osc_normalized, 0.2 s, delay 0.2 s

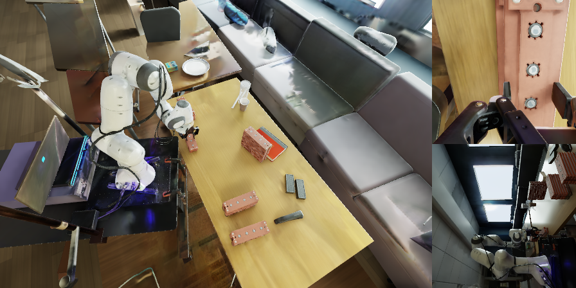R 278 294 51, 1 1 -100, 97 24 1, 50. Camera 379 -481 1173, 6 53 -84, 100 -10 1

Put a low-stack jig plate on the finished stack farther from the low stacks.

[0.095, -0.149, 0.060, 0.002, -0.002, 0.072, 0.79]
